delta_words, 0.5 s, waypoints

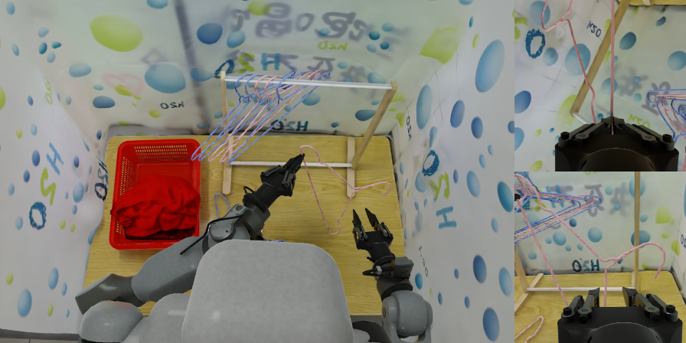R 277 1111 338, -17 44 88, 99 11 13, 35. L 111 983 444, 64 11 76, -72 44 54, 4. Camera 1352, 0 93 38, 100 0 0

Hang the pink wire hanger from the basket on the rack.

R right 3 up 3 away 9 cw 2 tipleft 2 open 1 L right 17 up 7 away 2 tipaway 2 cw 2 tipleft 1 close 4
